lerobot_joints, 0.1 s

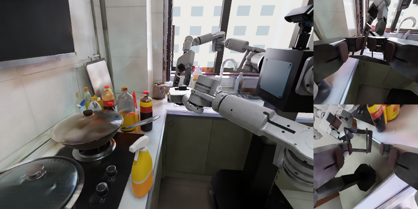R joints 17 40 149 77 -28 55 -33, 561 -193 463, 16 71 -69, 58 -63 -52, 101. L joints -149 -64 158 -85 -131 35 69, 575 -94 470, 8 -99 -15, -100 -9 0, 9. Camera 636 881 767, 8 -92 -38, -100 -9 0
{"right_j1.pos": 16.5, "right_j2.pos": 40.4, "right_j3.pos": 149.3, "right_j4.pos": 76.9, "right_j5.pos": -28.3, "right_j6.pos": 54.8, "right_j7.pos": -32.8, "right_grip.pos": 100, "left_j1.pos": -148.9, "left_j2.pos": -63.6, "left_j3.pos": 158.1, "left_j4.pos": -85.3, "left_j5.pos": -131.1, "left_j6.pos": 35.1, "left_j7.pos": 68.8, "left_grip.pos": 9}

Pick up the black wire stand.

{"right_j1.pos": 16.5, "right_j2.pos": 40.4, "right_j3.pos": 149.3, "right_j4.pos": 76.9, "right_j5.pos": -28.3, "right_j6.pos": 54.9, "right_j7.pos": -32.8, "right_grip.pos": 100, "left_j1.pos": -148.5, "left_j2.pos": -63.6, "left_j3.pos": 157.6, "left_j4.pos": -85.3, "left_j5.pos": -131.3, "left_j6.pos": 34.9, "left_j7.pos": 69.0, "left_grip.pos": 8}
